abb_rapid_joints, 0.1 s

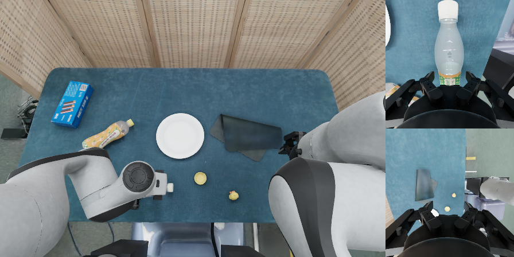R joints -1 -42 0 -153 1 112 45, 327 -254 323, -1 1 -100, -100 2 1, 85. L joints 16 2 -30 -166 46 158 -15, 293 178 44, 0 25 -97, -100 -3 -1, 85. Camera 228 -27 844, 36 1 -93, 4 -100 1
T_ROB_R: MoveAbsJ [-1.0,-41.5,0.3,-153.5,0.8,111.7,44.6], vmax, fine, tool0;
T_ROB_R: g_MoveTo 84.9;
T_ROB_L: MoveAbsJ [16.0,2.2,-29.9,-166.2,45.6,158.3,-15.1], vmax, fine, tool0;
T_ROB_L: g_MoveTo 84.9;

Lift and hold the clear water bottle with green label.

T_ROB_L: MoveAbsJ [16.3,6.9,-27.8,-164.2,52.5,159.3,-20.0], vmax, fine, tool0;
